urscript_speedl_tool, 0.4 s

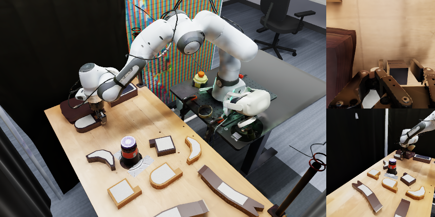R -330 924 894, 1 100 1, 58 0 -82, 51. Camera 940, 0 68 73, 100 0 0

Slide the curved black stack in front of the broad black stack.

speedl(in_tool([0.003, 0.026, -0.140, 0.00, 0.01, 0.11]), a=5)
rq_move(109)
